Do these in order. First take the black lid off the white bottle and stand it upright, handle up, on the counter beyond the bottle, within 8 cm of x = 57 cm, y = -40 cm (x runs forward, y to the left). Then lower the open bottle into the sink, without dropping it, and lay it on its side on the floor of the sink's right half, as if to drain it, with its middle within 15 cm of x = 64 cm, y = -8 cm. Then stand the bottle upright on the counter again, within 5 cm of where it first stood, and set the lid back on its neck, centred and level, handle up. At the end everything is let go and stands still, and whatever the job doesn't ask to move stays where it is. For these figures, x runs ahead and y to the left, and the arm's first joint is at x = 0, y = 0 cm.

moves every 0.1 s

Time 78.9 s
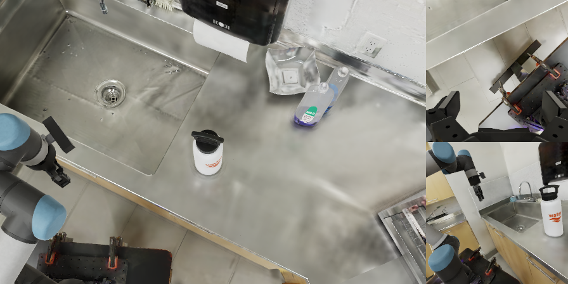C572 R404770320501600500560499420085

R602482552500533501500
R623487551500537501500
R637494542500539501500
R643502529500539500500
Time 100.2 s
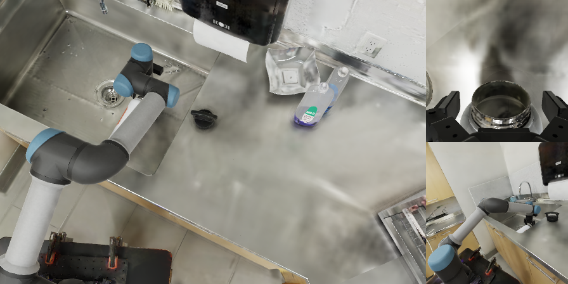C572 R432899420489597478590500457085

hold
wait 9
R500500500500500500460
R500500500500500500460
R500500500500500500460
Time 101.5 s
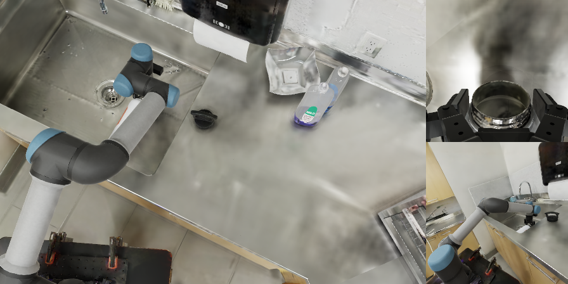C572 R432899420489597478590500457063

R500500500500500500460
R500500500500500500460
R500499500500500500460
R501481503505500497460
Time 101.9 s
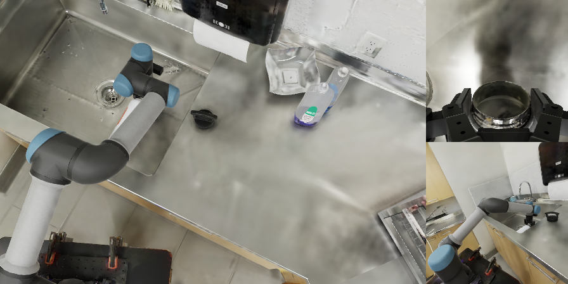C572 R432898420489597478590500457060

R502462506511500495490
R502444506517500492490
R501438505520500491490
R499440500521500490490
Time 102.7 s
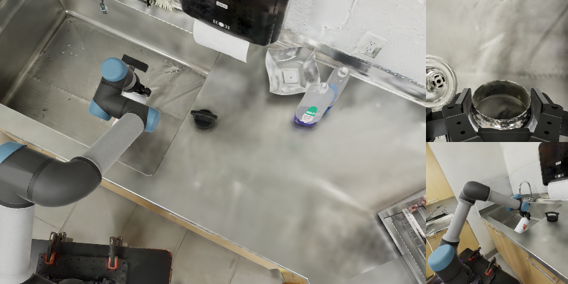C572 R431865418511596524590501457060

R492464486521500490490
R491469483521500490490
R490471482521500489490
R491478484518500491490
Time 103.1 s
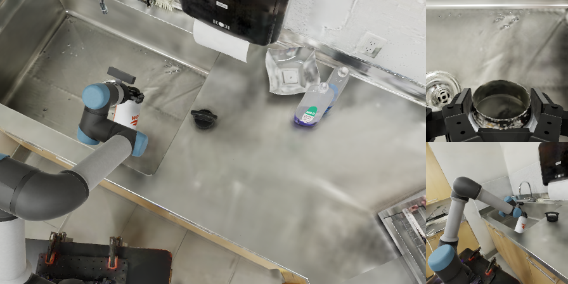C572 R428855412522585548590500457060

R492483487514500493490
R493487488512500495490
R494488490510500495490
R503473483514500493490
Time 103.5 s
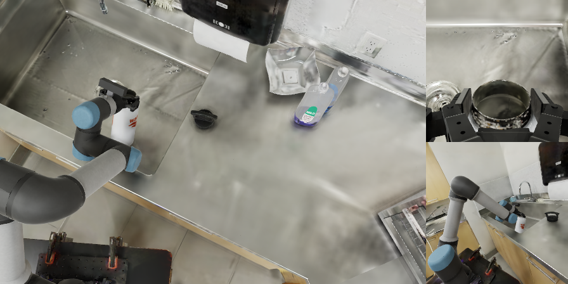C572 R426851407528575560590500457060

R510458477517500491490
R517444470521500490490
R519441470521500490490
R521439469521500490490
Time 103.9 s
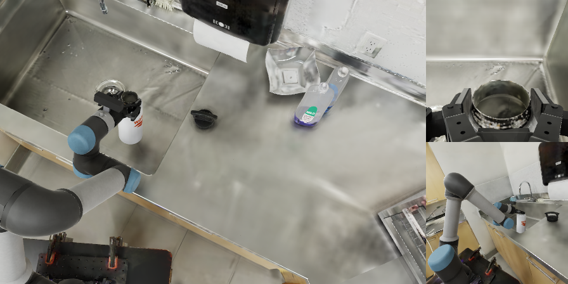C572 R432834397536555576590500457060

R520440468521501490490
R519444470519505490490
R518448472518510491490
R519448472512514493490
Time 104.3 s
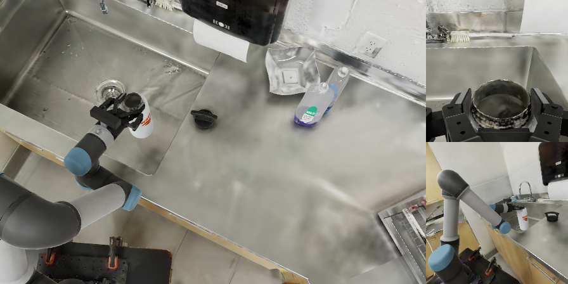C572 R439815387547532582587500450060

R520447470508516495490
R520443467504517497490
R519443466502517499490
R519442465501517500490
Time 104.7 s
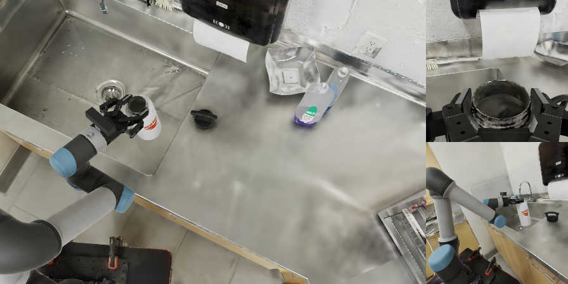C572 R447796375565527571574500433060

R519442466501516500490
R516452473501513499490
R512461479501510499490
R506479489501506499490
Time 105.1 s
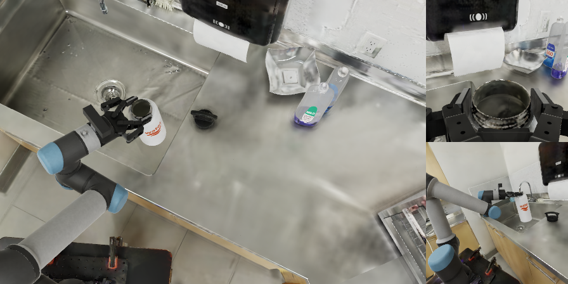C572 R453781366575527560563499422060

R502488495
R499496499
R499496500
R499496500
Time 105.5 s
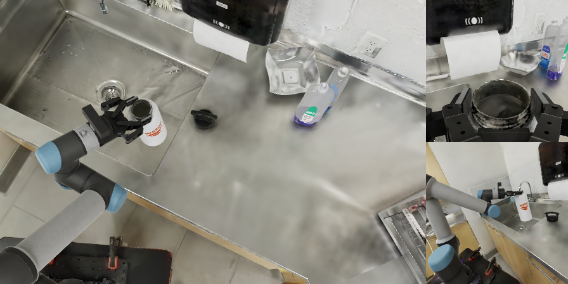C572 R453779365576526559562500421060

R499497500
R499498499
hold
hold
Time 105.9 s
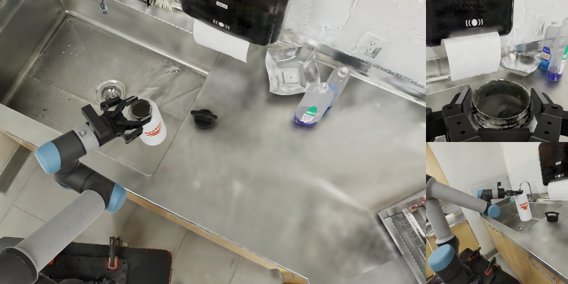C572 R453779365576526560562500421060

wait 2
R507502499
R526506495499499501490
R552512489
R574518480
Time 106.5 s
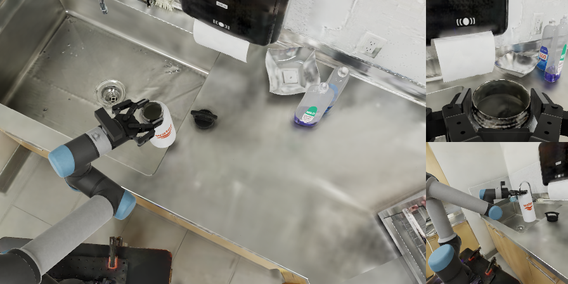C572 R464781363575526560562500422060

R585520470499499501490
R585520461
R577518457
R561515461500499500490
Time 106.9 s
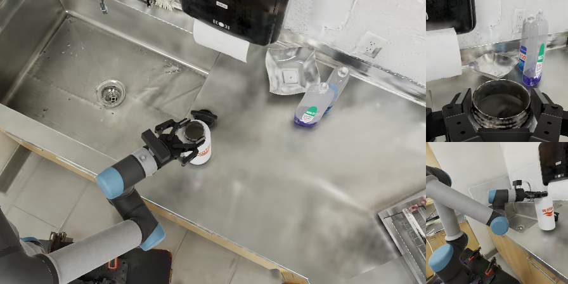C572 R493786349575527561563500422060

R539511472
R517507487
R505505496
R501504500
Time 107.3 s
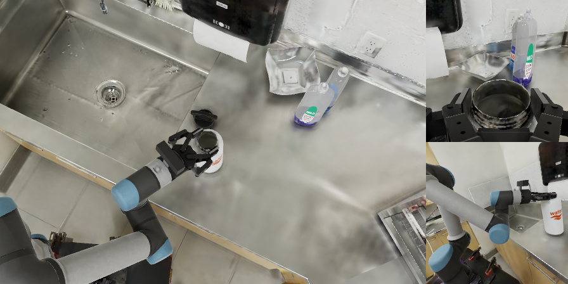C572 R500788344574526562564500423060

R501504500
R501504500
R501503500
R501502500
hold
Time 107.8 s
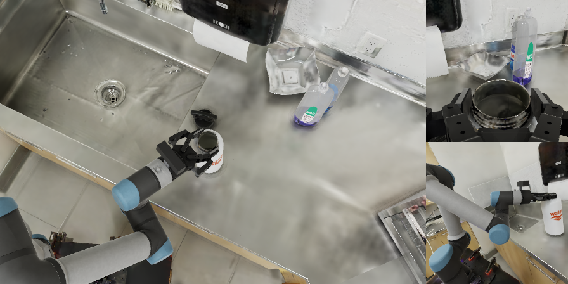C572 R500788344574527561564500423060

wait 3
R500503500
R500505500
R500506500
R500505499
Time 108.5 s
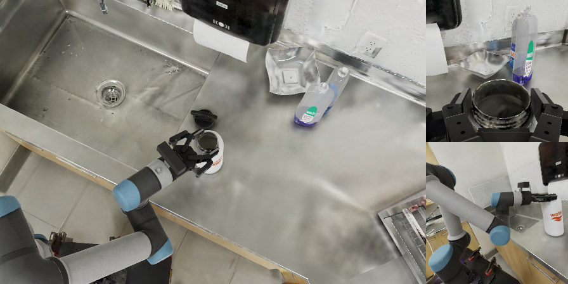C572 R501790344574527561564500423060

R500503499
hold
hold
hold
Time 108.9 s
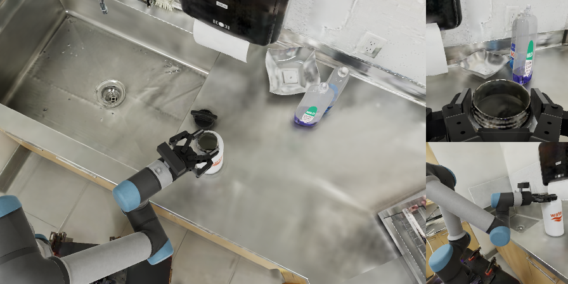C572 R501790344574527562564500423060

R500501500499500500524
R500501500499500500524
R500501500500500500524
R500500500500500500518
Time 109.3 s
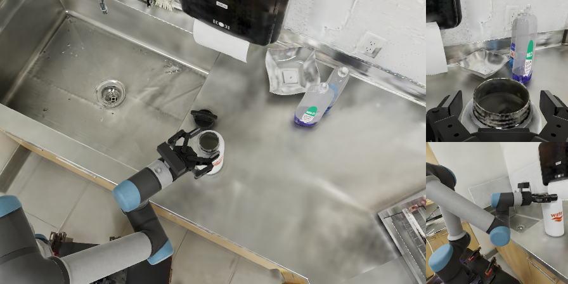C572 R501790344574527561564500423082

R500484501500500500505
R500468501
R498460510499504506500
R497466518498507512500
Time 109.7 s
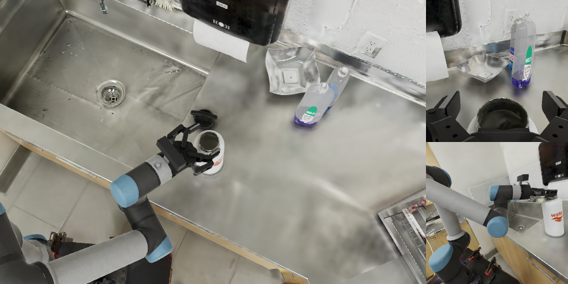C572 R501782346574532559562502421085

R496473525497510517460
R497477525496511517460
R496479526496511517460
R496479525496511517474
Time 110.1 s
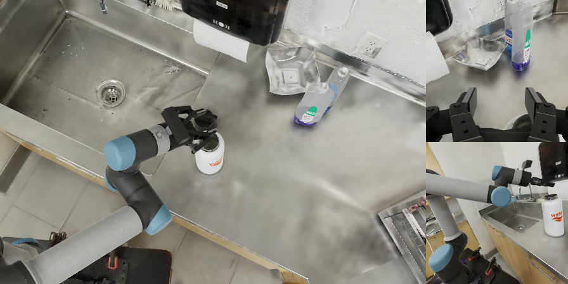C572 R500775355572552546549509413046

R495479524497511518490
R496480524497511518500
R496482524497511518500
R496483524496511517500
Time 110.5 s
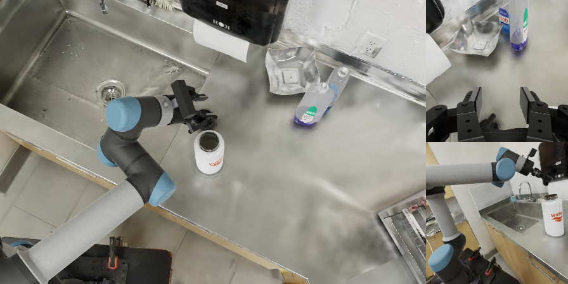C572 R499769363564570533533515407041

R496483524496511518500
R496483524496511518500
R497485521497509516500
R497488519497508514500
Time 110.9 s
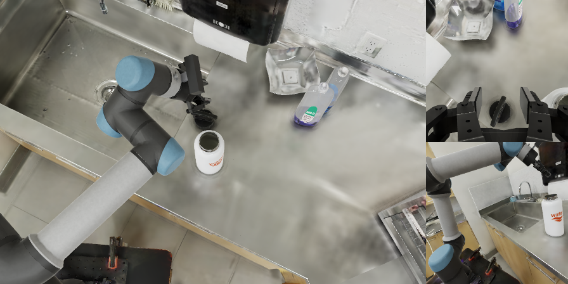C572 R497763371550584522517515403041

R498493511498505508500
R498497506500502503500
R499499501
R499498501
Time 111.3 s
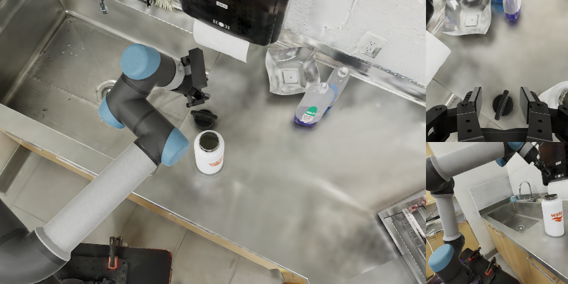C572 R497763373547586520514515402041

R499497501
R499497501
R500498500
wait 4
R501518505499502505500
R504565515497508516500
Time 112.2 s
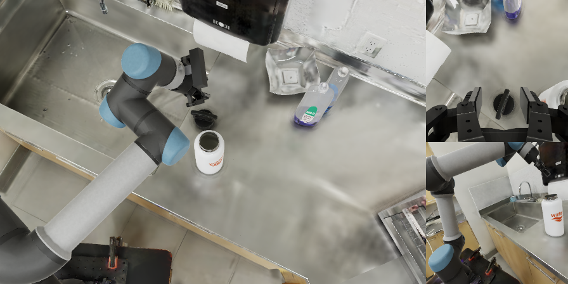C572 R497766374544588519512515402041

R504622523494515529500
R499656521492521537500
R497606511494515525500
R493590505493515522500
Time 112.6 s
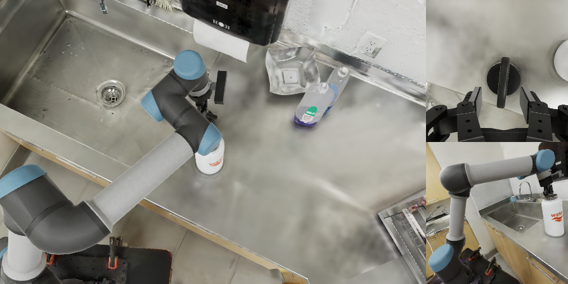C572 R497809380512599505487507401041

R493564502494511515500
R494552501495509513500
R498515500499502503500
R501503499
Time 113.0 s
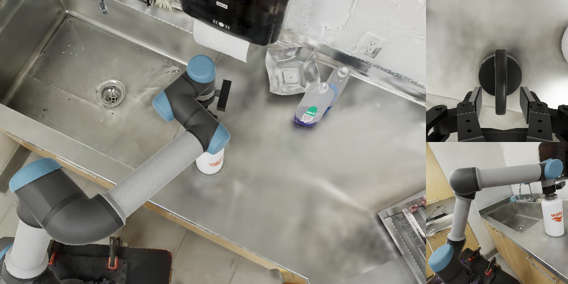C572 R495823381500600501478501402041

R501504499
R500502499
R500502500
R500502500
R500502500
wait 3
R500511500
R500527500
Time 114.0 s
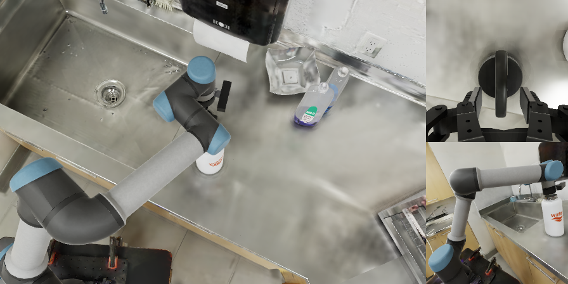C572 R495826381500600500478500402041

R500534500500499500500
R500522500
R500507500
hold
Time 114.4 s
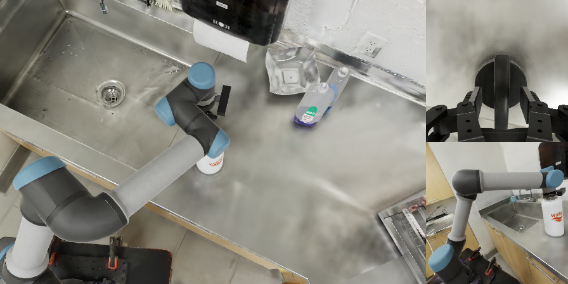C572 R495833381500600500479500402041

hold
hold
R500500500500500500460
R500500500500500500460
R500500500500500500461
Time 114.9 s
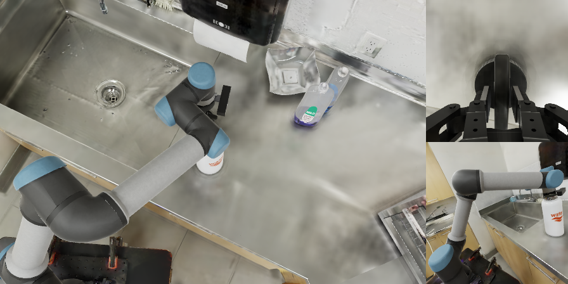C572 R495833381500600500479500402018

R500500500500500500477
R500500500500500500486
R500500500500500500486
R500490499500500500486
R500479498
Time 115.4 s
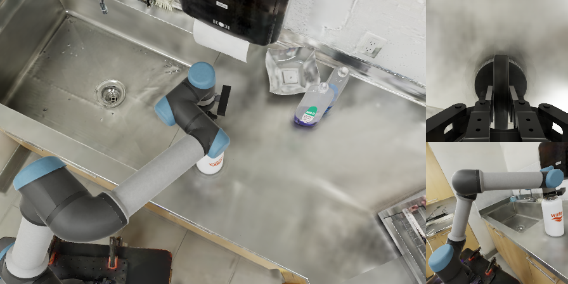C572 R495831380500600500479500402014

R501460495
R501446494
R502437493
R502436493
